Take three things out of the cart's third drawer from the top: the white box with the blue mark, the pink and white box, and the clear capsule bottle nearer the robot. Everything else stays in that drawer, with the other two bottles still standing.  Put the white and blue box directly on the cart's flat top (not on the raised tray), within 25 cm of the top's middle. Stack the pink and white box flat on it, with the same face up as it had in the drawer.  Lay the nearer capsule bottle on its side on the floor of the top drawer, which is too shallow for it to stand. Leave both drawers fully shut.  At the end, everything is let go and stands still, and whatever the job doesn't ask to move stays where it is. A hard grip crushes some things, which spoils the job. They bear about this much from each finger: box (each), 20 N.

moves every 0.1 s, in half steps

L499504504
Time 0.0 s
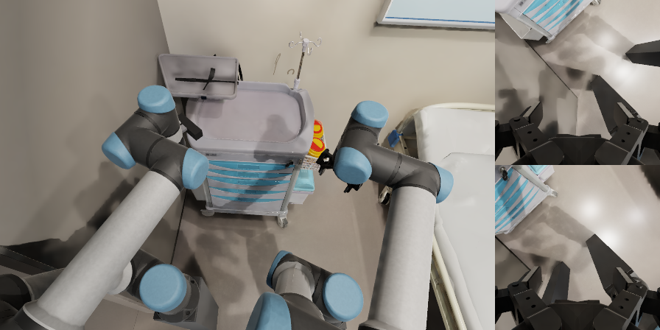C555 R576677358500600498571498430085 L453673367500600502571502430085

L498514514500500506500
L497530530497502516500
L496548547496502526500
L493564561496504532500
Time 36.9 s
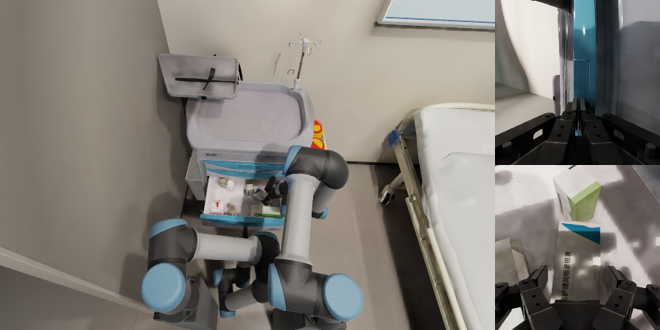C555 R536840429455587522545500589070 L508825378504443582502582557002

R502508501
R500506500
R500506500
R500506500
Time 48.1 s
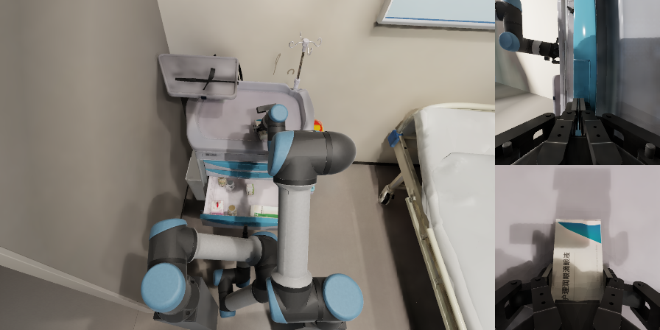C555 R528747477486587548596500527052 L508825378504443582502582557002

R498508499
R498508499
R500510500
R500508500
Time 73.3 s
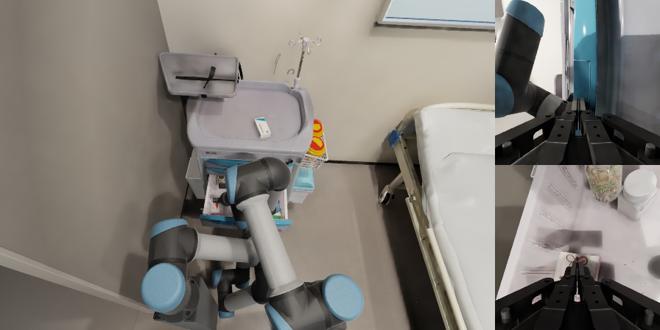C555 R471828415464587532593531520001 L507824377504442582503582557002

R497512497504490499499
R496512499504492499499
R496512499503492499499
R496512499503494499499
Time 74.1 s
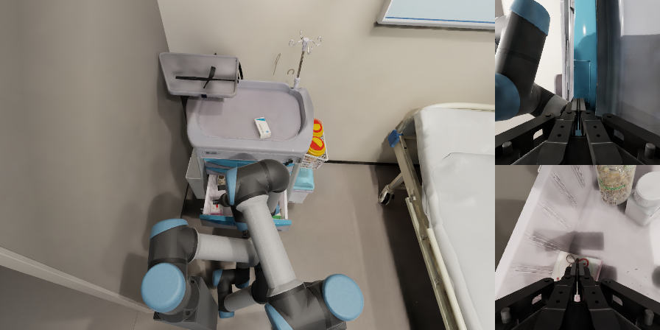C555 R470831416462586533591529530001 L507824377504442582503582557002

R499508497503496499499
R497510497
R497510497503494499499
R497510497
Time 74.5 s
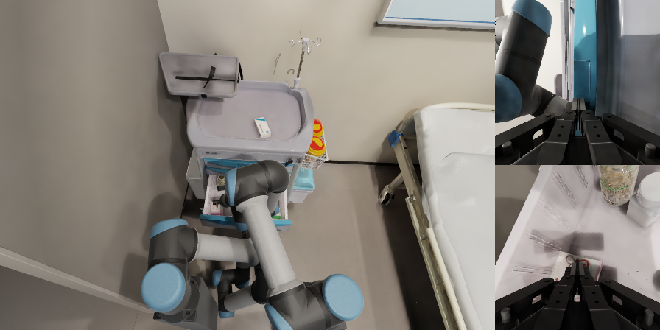C555 R470832416461586534590528532001 L507824377504442582503582557002

R499508497503494499499
R499508497
R499508497503494499499
R499510497
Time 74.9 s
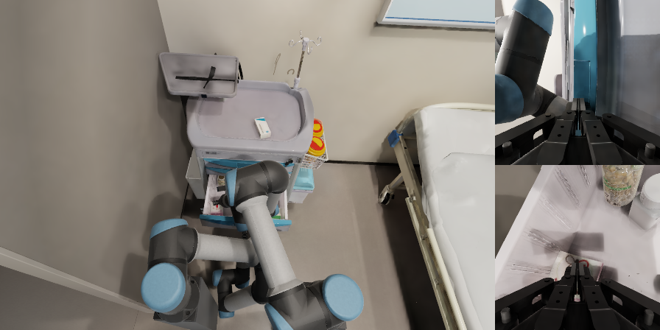C555 R470833416461586534590527535001 L507824377504442582503582557002

R497510497503494499499
R499508497
R499504497
R499502497
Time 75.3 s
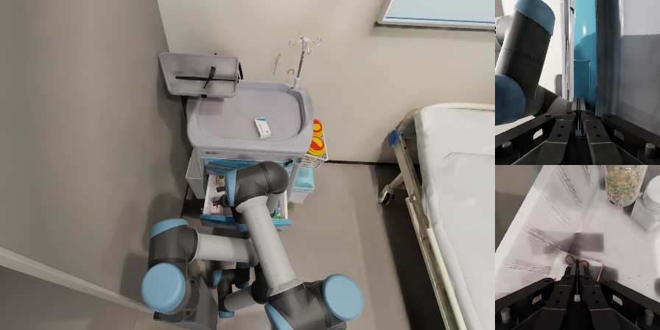C555 R470834416461585534589526537001 L507824377504442582503582557002

R499502497
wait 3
R501502498500500500540
R501502498500500500540
R501502498500500500540
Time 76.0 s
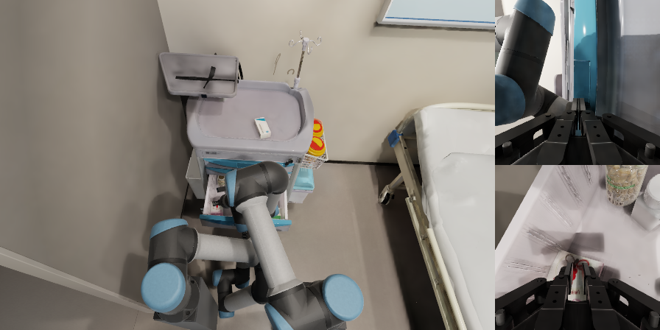C555 R470834416461585534589526537019 L507824377504442582503582557002

R500500500500500500540
R500500500500500500540
R500500500500500500540
R500500500500500500533
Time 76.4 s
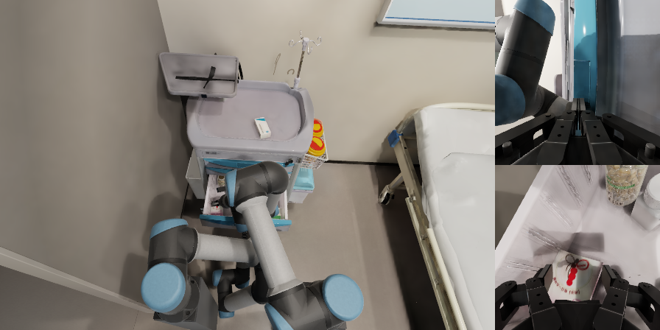C555 R470834416461585534589526537059 L507824377504442582503582557002

R500500500500500500521
R500500500500500500509
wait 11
R499500497
R497502497502502501500
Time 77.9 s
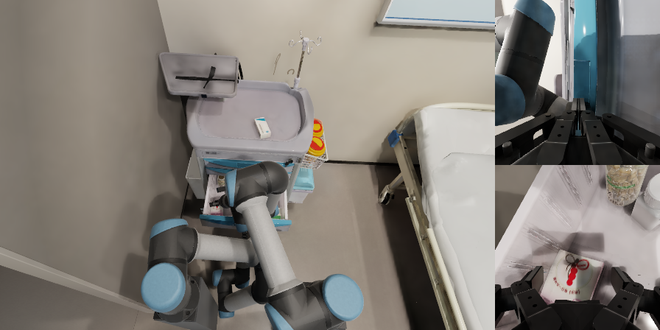C555 R470834416461585534589526537080 L507824377504442582503582557002

R497502495504504501500
R497502495
R499502496504504501500
R497502497
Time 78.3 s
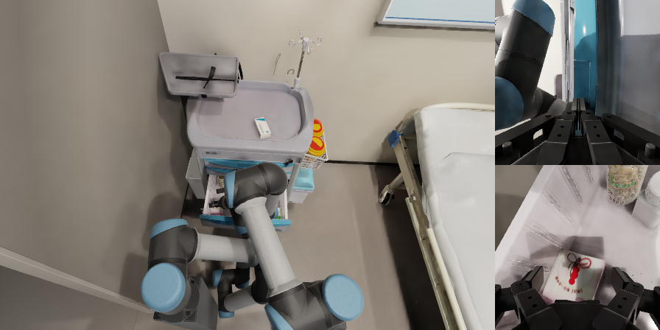C555 R469835415461584537590526536080 L507824377504442582503582557002

R499504497504504501500
R497502497
R499502496503504503500
R497502497
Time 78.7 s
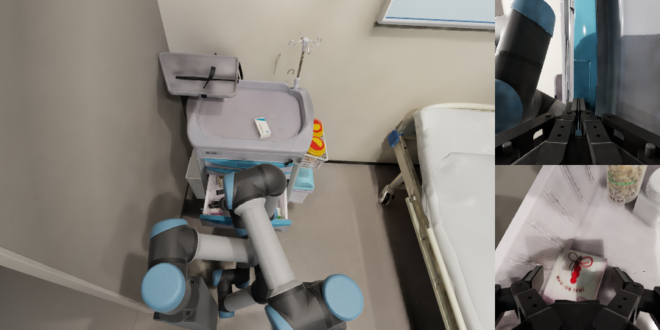C555 R469835414461583539590526535080 L507824377504442582503582557002

hold
R498502499
R500504500
R500506500
R499506502502502501500
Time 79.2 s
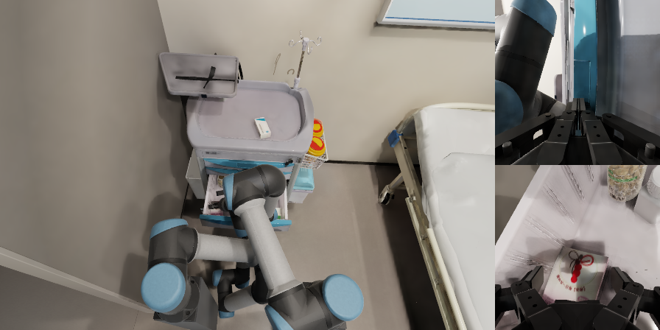C555 R468836414460583539590527534080 L507824377504442582503582557002

R499504502
R497504501
R497504501
R497504501
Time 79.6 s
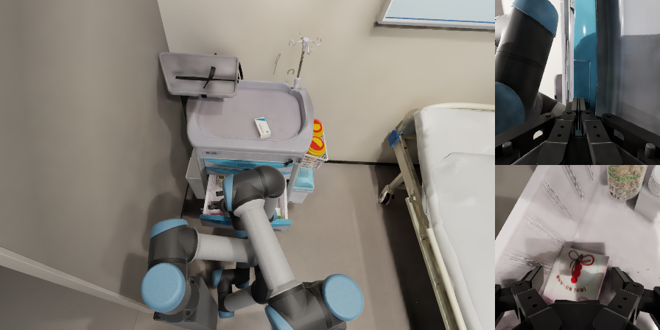C555 R468837414460583540590527534080 L507824377504442582503582557002

R499504502
R499504502
R499504504
R499506504
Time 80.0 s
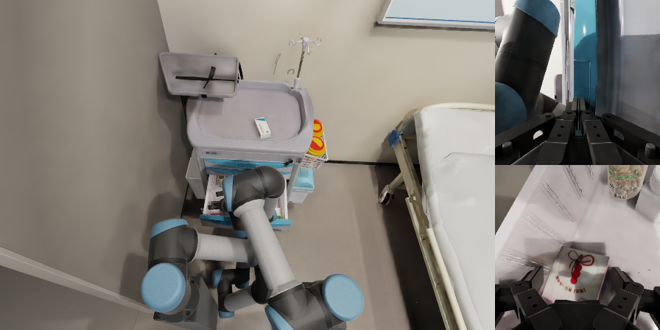C555 R468838414460583540590527534080 L507824377504442582503582557002

R499506502
R499506502
R499504502
R497506501
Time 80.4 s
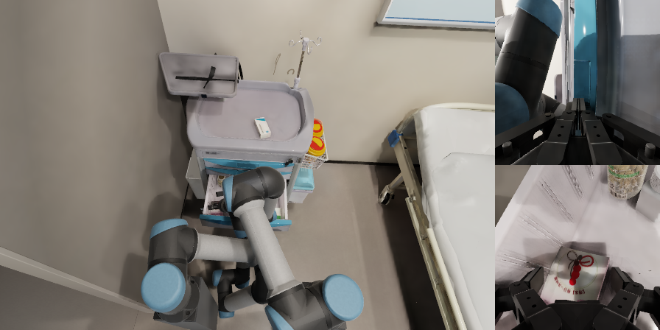C555 R468839415461583540590527534080 L507824377504442582503582557002

R497506501
R497506501
R499506502
R499504502
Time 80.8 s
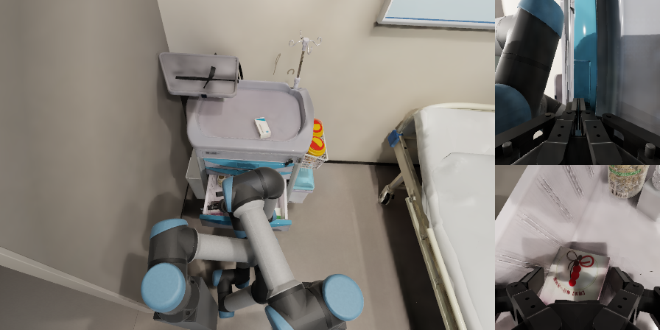C555 R467840415461583540590527534080 L507824377504442582503582557002

hold
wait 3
R497502501
R497502501
R500500500
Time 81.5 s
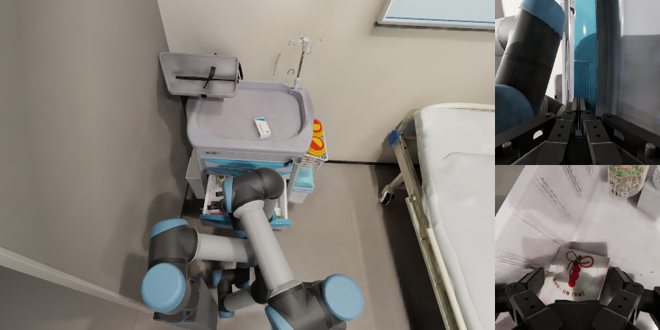C555 R467840415461583540590527534080 L507824377504442582503582557002

R500500500
hold
hold
hold
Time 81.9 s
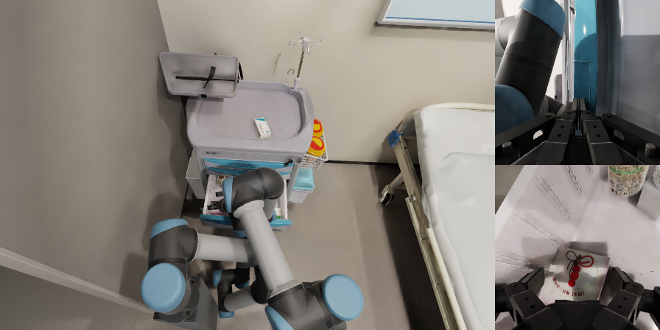C555 R467840415461583540590527534080 L507824377504442582503582557002

hold
R500500500
R500502500
hold
hold
hold
hold
hold
R501502498
hold
hold
hold
hold
R500502500
hold
hold
hold
hold
hold
R500502500
R500504500
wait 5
R502502501
hold
hold
hold
hold
R500502500
R500504500
hold
